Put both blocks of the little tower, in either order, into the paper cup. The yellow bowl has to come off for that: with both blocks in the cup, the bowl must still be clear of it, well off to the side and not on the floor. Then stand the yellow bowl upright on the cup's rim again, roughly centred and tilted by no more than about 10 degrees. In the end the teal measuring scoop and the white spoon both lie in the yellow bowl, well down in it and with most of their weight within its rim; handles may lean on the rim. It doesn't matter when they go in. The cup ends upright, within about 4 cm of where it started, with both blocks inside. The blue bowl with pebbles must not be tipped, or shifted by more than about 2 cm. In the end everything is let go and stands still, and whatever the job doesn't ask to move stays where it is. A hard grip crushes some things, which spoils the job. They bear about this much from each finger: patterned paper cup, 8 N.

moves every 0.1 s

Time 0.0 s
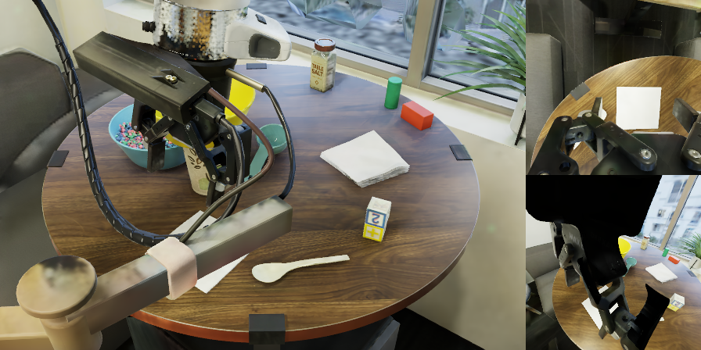C537 R473598365485598491421493561088e378523313

R497494512499500497460
R494488525498501494460
R491486538496502491460
R489485544495502489461
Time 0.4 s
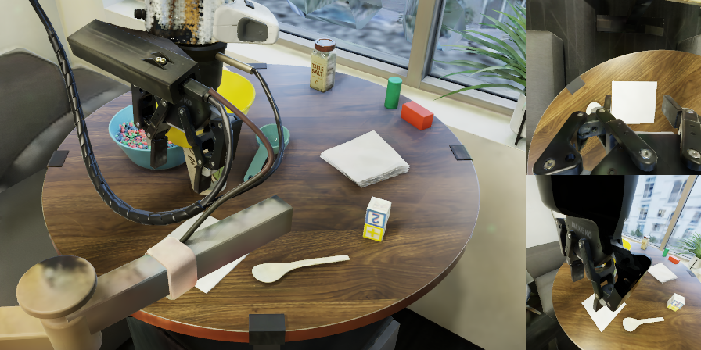C537 R470597372489599490421497561062e378523314

R489485546495502489470
R493488533496502491480
R495489532497503492488
R497490534497503492500
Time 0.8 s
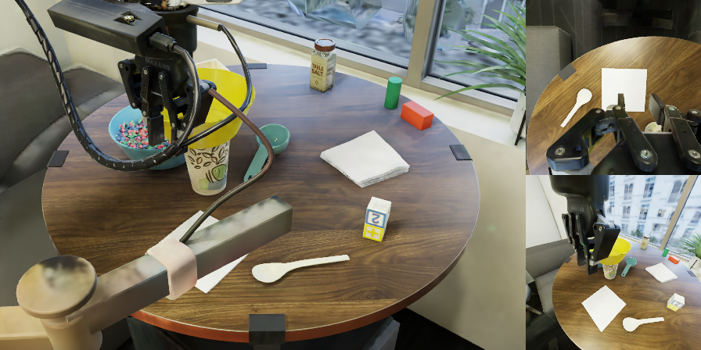C537 R466594384497599486421506561037e377522316

R496491541497503492500
R498493536497502493500
R498493538497502493500
R498493540497503493500
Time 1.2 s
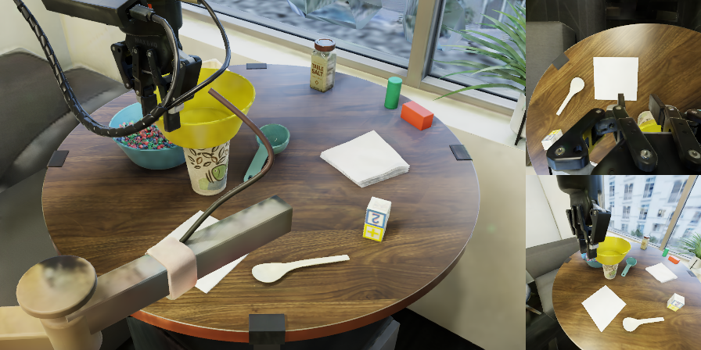C537 R463593395503599484422512562036e378523319

R497492545497503493500
R498493537497502494500
R498494539497502495500
R497494540497503495500
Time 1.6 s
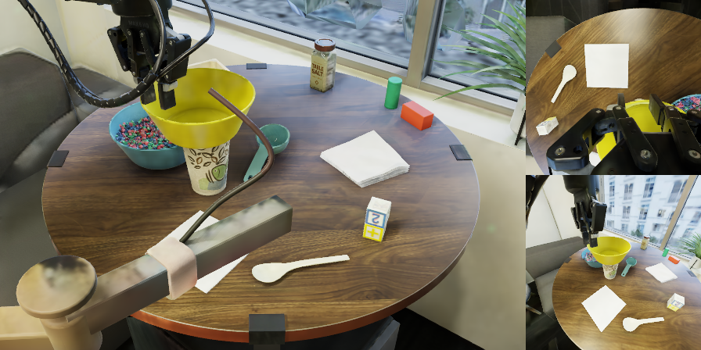C537 R460592406508598483424517562036e380523324

R496492544496503494500
R496493536496502495500
R495493537496503495500
R495493539495503494500
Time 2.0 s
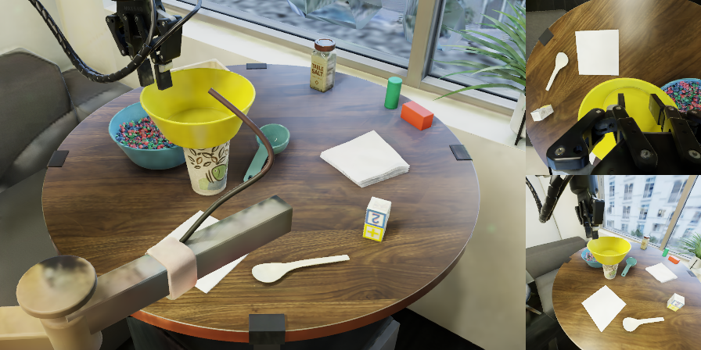C537 R458591418513597482425522563036e383525330

R494492543495503493500
R495493536495503495500
R495494537495503494500
R496494535495504493500
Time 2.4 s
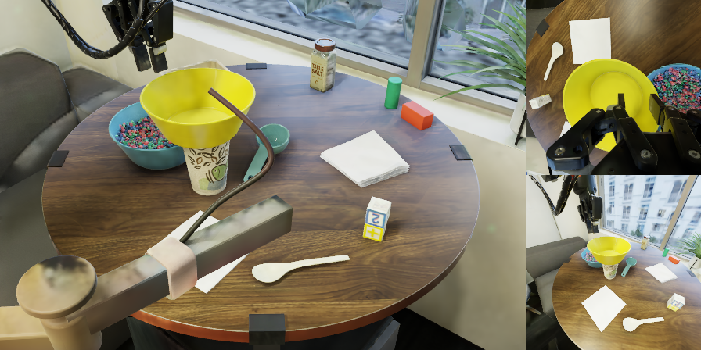C537 R455590429519596478427528562036e386527338

R496494535495504493500
R496495532496503493500
R498495527496503494500
R500495517497503496500
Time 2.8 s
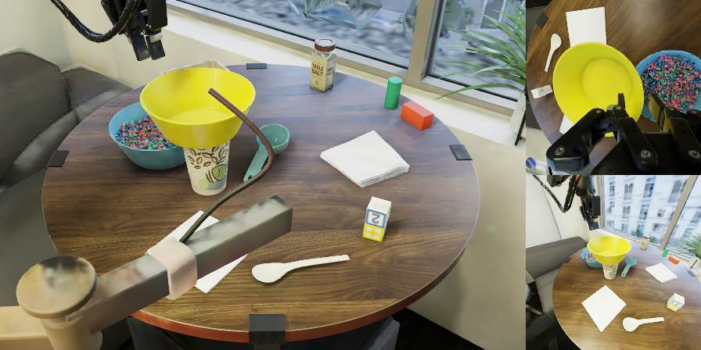C537 R453590438525594476430535562036e388530345

R501496514497503497500
R501497512497503497500
R501497511497503497500
R500498511497503496500
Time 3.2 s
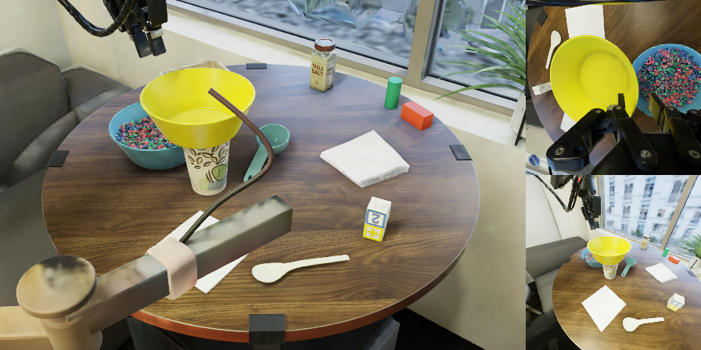C537 R453591442527593474431537563036e389532349

R499498511498503496500
R499498511498502497500
R499498510498502497500
R500497506498502498500
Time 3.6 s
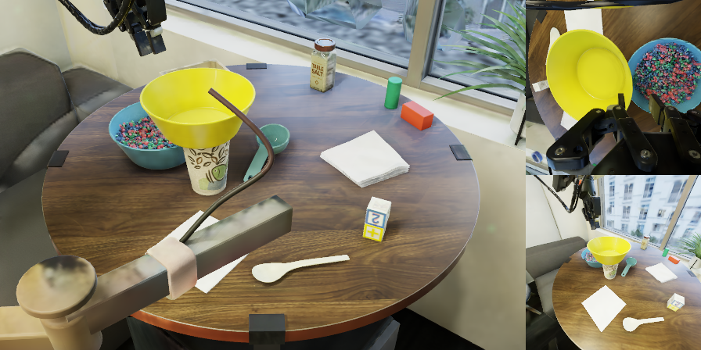C537 R452592445529592474432539562036e390534351

R500497504498502498500
R501496501498502498500
R501495500498502499500
R500495500498502499500
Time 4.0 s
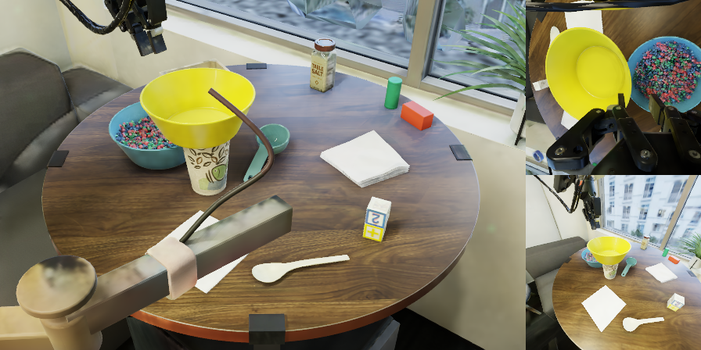C537 R453592445529592473433540562036e390534352

R500496500498502499500
R500497501
hold
hold
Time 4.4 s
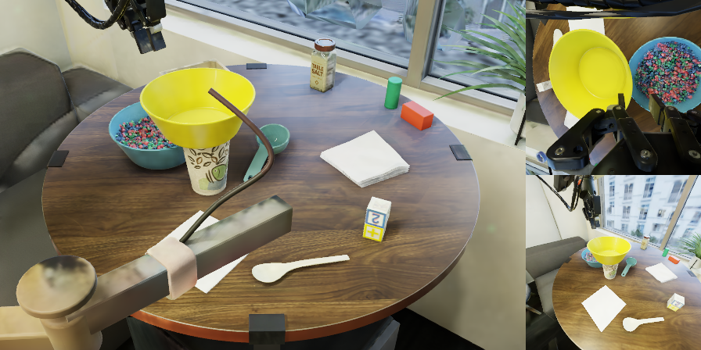C537 R453591445530591471434541563036e390535354

hold
hold
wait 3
R502509496
R505518492
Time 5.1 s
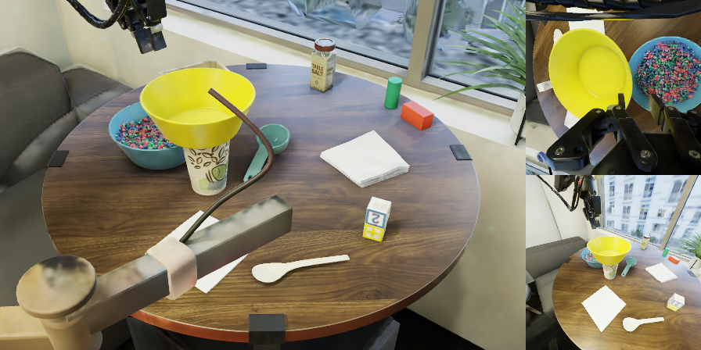C537 R453591445530591471434542563036e391535354

R508529489
R512537487
R513536486
R511532485
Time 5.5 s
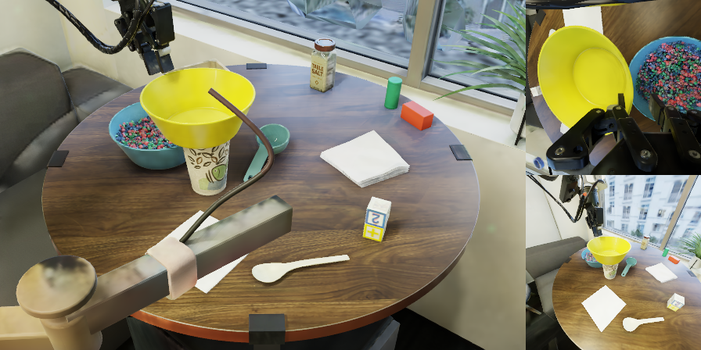C537 R455601444529591469434542562036e392535354

R508523487
R506515488
R503507490503499499486
R502503491503499499486
